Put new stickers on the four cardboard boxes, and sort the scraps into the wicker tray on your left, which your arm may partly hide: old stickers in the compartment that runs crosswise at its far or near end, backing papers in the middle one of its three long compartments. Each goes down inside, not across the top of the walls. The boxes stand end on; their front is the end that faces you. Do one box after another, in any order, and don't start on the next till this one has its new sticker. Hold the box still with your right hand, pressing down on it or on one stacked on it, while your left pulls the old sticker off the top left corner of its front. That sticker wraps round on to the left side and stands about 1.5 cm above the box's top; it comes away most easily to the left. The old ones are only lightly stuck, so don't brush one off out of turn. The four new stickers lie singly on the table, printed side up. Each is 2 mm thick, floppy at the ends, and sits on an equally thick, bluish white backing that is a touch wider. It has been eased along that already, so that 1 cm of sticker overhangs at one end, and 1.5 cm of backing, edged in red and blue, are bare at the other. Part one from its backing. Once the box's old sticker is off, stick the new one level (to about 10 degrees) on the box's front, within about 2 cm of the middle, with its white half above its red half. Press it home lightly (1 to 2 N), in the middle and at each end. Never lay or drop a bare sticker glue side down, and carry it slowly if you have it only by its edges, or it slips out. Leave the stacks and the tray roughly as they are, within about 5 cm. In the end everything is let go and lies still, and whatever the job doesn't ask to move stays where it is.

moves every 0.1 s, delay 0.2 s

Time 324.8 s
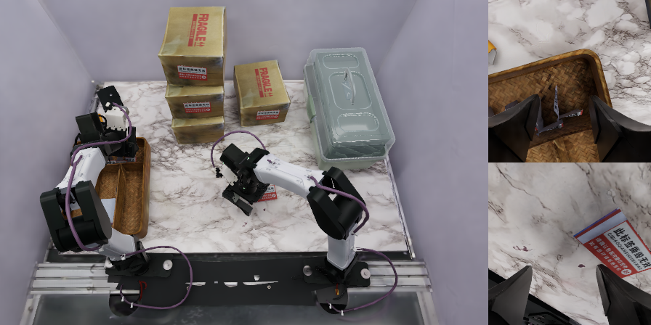C562 R506737338485599496553511584070 L402723386512571569599498484054

R500495502
R499498504
R498499504
R497499505
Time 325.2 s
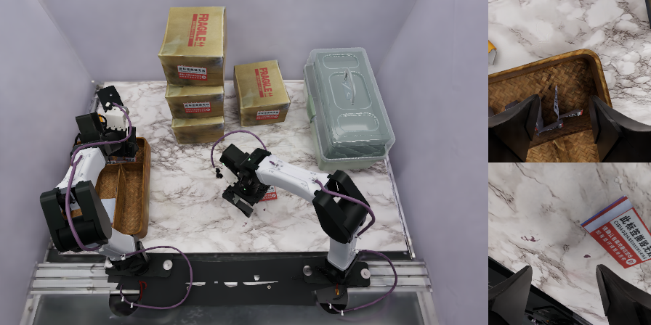C562 R507734336485599496553511584070 L402723386512571569599498484054

R498500504
R498501503
R499502502
R499502501
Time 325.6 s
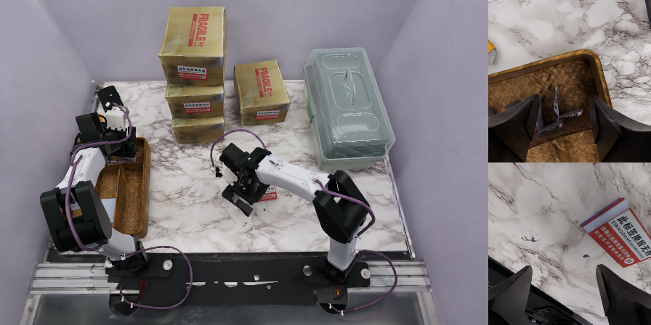C562 R506734337485599497553510584070 L402723386512571569599498484054

R499502501
R499502501
R499502501
R499502501
R499502501
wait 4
R503500495498508500500
R505498491496516500500
